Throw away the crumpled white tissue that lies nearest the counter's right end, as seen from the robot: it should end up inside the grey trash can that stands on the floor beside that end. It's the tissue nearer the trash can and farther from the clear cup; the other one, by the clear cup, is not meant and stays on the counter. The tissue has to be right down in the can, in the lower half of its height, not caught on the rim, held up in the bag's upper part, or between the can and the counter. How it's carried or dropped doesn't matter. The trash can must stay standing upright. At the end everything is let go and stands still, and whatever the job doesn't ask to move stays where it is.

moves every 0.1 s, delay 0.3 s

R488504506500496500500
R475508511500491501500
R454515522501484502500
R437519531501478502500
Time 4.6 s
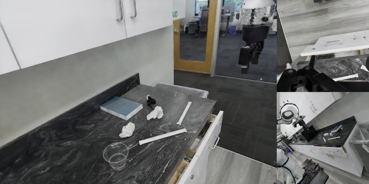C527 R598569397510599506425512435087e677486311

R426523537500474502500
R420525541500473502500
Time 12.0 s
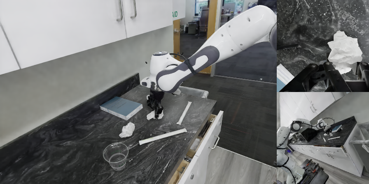C527 R509640440489599508522510403037e607531371

hold
hold
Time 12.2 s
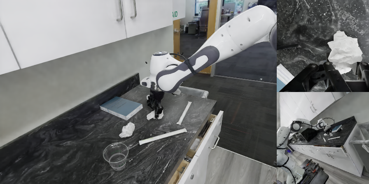C527 R509640440489599508522510403037e607531371

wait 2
R501486501
R501472501
R507450510501504502490
R515431516502509504490
R529426528503514506490
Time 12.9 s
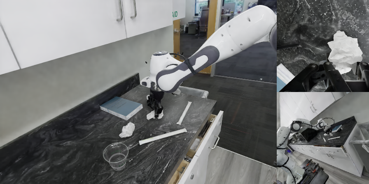C527 R508638441488599509522511403037e608531371

R540428537503517508490
R551445545502519509490
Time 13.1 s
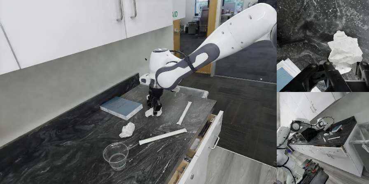C527 R507634443486598511520513403037e608530371

R554460550502520511490
R555476553502521513490
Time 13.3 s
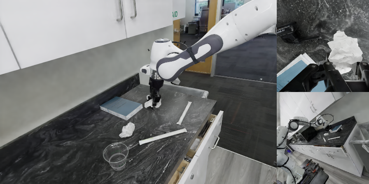C527 R510619452483597517510519402037e612524370

R553486554503521513490
R552494555503521514490
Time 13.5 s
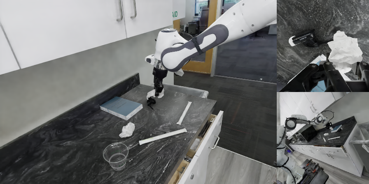C527 R515613459481596521502521402037e615521371

R550498555503521514490
R549502556503521514490
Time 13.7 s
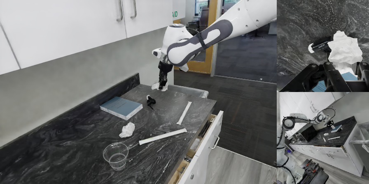C527 R524609473476593527487525404037e620518373

R548505558503521514490
R545510561503521514490
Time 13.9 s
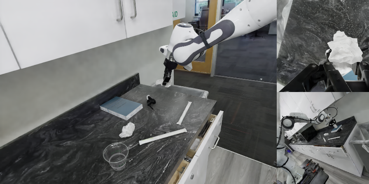C527 R531608483474591533476527407037e622518375

R544514563504520514490
R542516567504521515490
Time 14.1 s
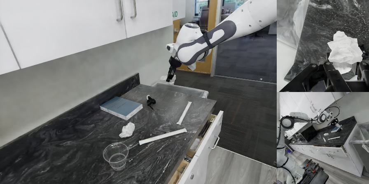C527 R539608493472588539464528411037e625519377

R540517570505521515490
R539518572505521515490
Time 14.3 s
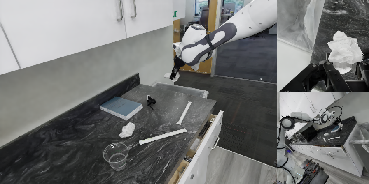C527 R547610502471585544453527416037e626521380

R539519574506521515490
R534518568506519514490
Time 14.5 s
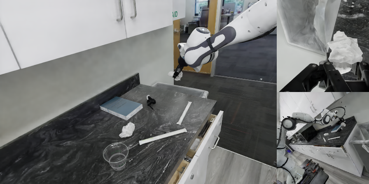C527 R552611509470583548446527420037e627524383

R529517562505517513490
R520513549504513510490
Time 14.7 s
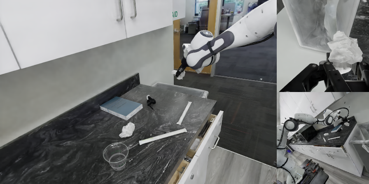C527 R560615521471578555434525429037e629531388

R514509540503510509490
R508504529503507507490
